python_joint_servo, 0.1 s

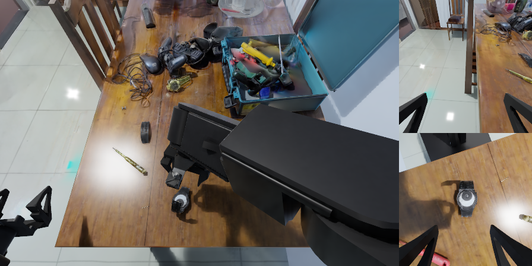R joints -78 21 108 -64 47 56 -66, 580 -151 102, -39 15 -91, 36 93 0, 68. L joints -4 -4 2 105 5 0 -31, 557 230 115, 94 1 -35, 2 -100 1, 99. Torso joints 20. Base. Camera 421 -180 611, 49 -2 -87, -5 -100 0
right.servo_j([-1.369, 0.366, 1.891, -1.115, 0.813, 0.976, -1.151])
right.gripper.move(0.068)
left.servo_j([-0.073, -0.066, 0.032, 1.831, 0.082, 0.006, -0.548])
left.gripper.move(0.099)
torso.move(0.020)
base.move(0.000, 0.000, 0.000)

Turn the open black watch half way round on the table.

right.servo_j([-1.321, 0.338, 1.891, -1.112, 0.813, 0.962, -1.121])
right.gripper.move(0.070)
